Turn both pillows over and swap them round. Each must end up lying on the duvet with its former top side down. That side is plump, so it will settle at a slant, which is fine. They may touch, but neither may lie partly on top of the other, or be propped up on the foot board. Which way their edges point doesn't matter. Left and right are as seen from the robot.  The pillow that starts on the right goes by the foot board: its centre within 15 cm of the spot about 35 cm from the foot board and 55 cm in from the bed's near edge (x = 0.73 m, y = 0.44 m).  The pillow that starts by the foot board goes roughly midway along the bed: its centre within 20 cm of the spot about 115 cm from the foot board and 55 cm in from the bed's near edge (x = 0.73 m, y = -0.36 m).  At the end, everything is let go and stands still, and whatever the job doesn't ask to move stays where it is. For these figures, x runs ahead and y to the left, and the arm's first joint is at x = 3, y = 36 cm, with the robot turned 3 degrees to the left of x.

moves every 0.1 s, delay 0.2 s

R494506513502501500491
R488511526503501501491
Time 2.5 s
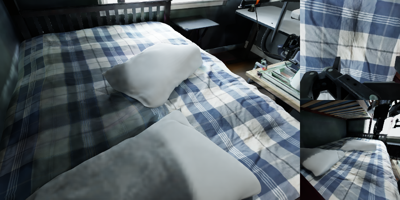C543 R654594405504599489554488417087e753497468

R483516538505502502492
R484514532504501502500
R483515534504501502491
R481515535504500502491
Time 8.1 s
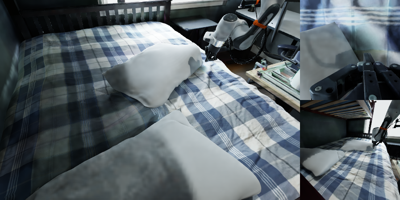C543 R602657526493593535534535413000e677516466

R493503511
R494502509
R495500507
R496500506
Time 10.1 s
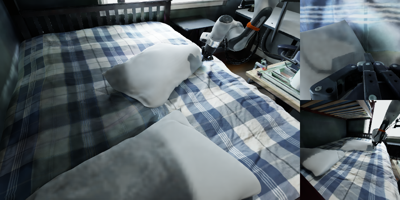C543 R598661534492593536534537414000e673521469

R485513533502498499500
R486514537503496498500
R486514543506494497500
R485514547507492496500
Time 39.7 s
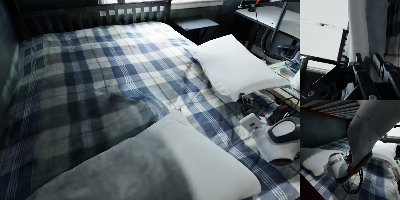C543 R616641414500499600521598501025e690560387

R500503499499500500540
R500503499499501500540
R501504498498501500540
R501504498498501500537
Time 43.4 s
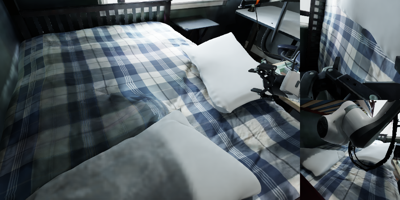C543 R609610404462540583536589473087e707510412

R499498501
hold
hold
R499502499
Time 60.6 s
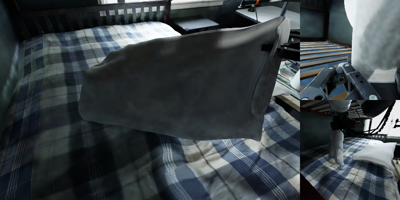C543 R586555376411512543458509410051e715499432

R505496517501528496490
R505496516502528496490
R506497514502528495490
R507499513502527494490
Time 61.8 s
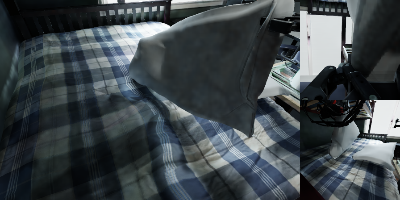C543 R591544390456518588411503455051e703512413

R483534528502514500490
R480539532502512501490
R485536527501510501490
R482535529501508501490
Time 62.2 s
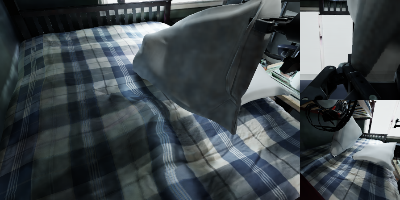C543 R586547396466516593406500465051e697518409

R479535530500506502490
R479533528500504502490
R476534533499503502490
R474534536499503502490
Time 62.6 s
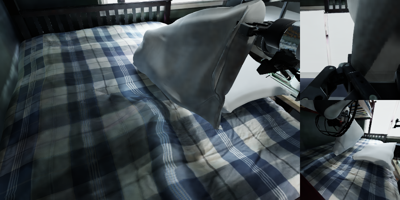C543 R581552404471513595404497471051e693520409

R473533536499502502490
R471533539499502502490
R470533541499501503490
R471532541498501503490
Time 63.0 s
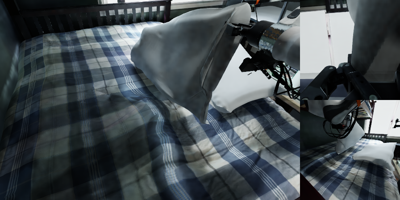C543 R575556414474512596404493474051e690521411

R471531542498501503490
R471529543498501503490
R472528542498501502490
R473528542497501502490
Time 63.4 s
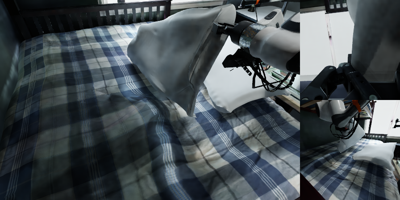C543 R568559426475511596404489476051e687521414

R473528543497501503490
R474528543497501503490
R474528544497501503490
R474529544497502504490
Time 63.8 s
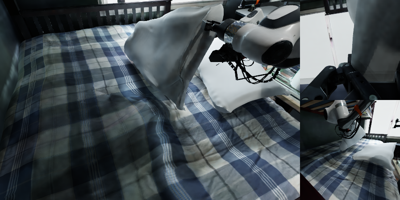C543 R562561438476511597404485478050e684521417

R475529543497502504490
R476530544497502504490
R476530544497502505490
R476530543497502505490
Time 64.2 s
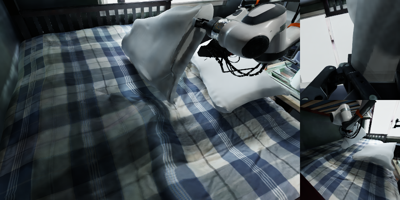C543 R556564451478511597404480480050e680522421

R476531544497502506490
R475532544497502506490
R476532542497502506490
R476534541497502507490
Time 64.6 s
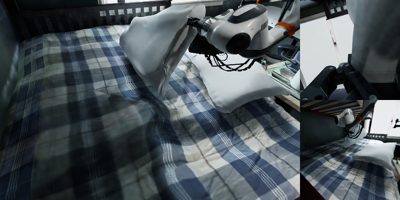C543 R551568466480512597405474483050e676524425

R477537541496503508490
R478537537496503508490
R479542535495503508490
R481546534495504509490
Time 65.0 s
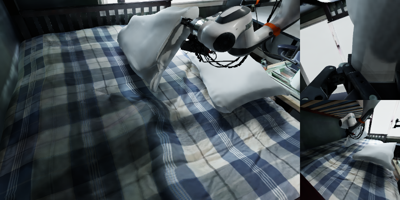C543 R547573477481512597407467486050e673527428

R483546530494504508490
R486552527493504508490
R488557526492505507490e479533503
R490555521492504505490e481531502
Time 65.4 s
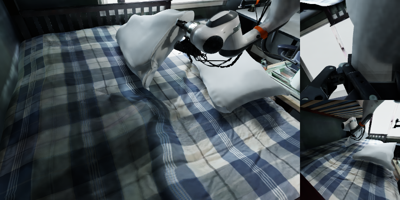C543 R544580487483513598410458490050e668531430

R493560519491504503490
R497565518491504502490
R498561516491504500490
R502565515490504498514
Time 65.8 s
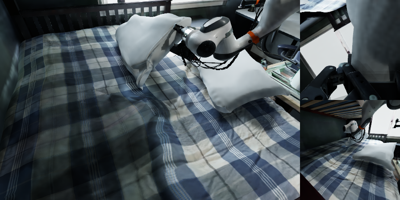C543 R543589492485515598413451494050e665536431

R505570514489504496500
R506564513489503495500
R506563511490502495516
R503554507493501496508e491520500
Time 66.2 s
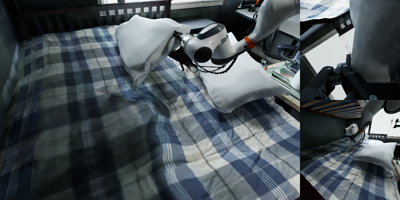C543 R544600495487519597414449498060e663540431

R502549503493500497506e493518498
R501540501494500498500
R500533501496500498511
R501531500496500498511
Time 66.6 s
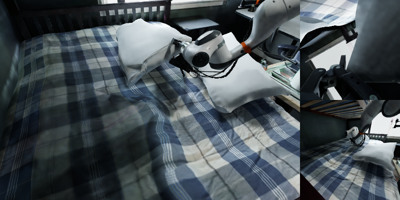C543 R546613497489525596412453502072e661543432

R501531500496499498512
R501529500497499498505
R501526501497500499500
R501525501497500499500
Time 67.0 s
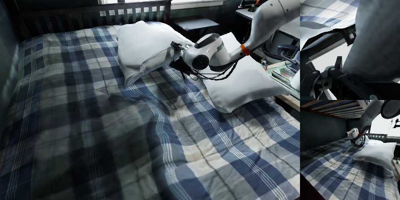C543 R546618497489526596411454502083e660544432

R501524500497500500500e498513492
R501524500497500500500e498513491
R500520500
R499517500
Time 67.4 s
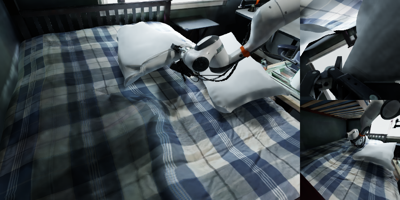C543 R547621498489528595411455502083e660545432

R498515500
R498513500
R498513500
R498511500
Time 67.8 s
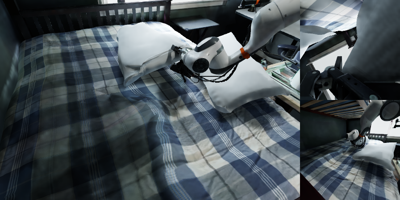C543 R547623498489528595411455502083e660546430

R498507500
R498503500
R497500500
R497499500
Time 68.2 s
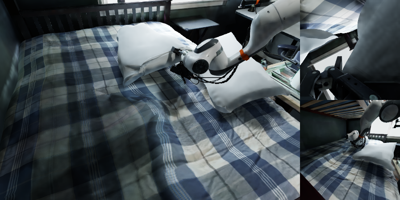C543 R548626498489529595410456503083e660548430

R498498500
hold
hold
hold
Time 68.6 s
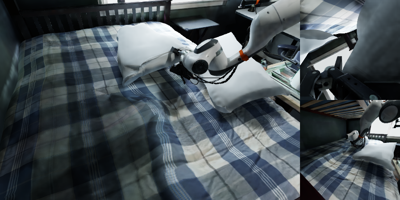C543 R547626497488529595411455503083e660548429

hold
R502499491
R503497480
R506492473500500497500
R511487468500499495500
R518479469501499491500
R524472474501499488500e519470486
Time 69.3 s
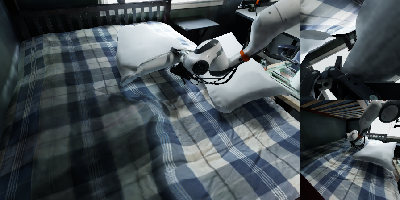C543 R546625494487529595410456501083e660548428

R531463480501497483500
R538456485501496479500
R543452489501496476500
R546452491501495475500
